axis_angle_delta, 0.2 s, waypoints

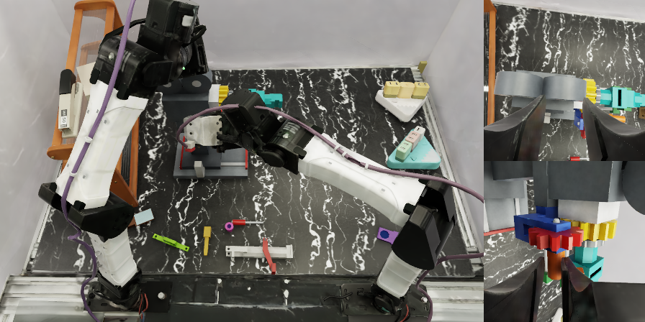R 334 46 263, 65 51 -56, 66 -1 75, 18. L 381 134 406, 86 2 -51, 9 -99 11, 37. Camera -172 -4 921, 52 4 -85, 2 -100 -4

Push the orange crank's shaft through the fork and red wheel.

right position: -0.6 1.4 0.4; rotation: 0.52 -0.02 0.85 3.0; gripper: 0.0
left position: 0.0 0.0 0.0; gripper: 3.7
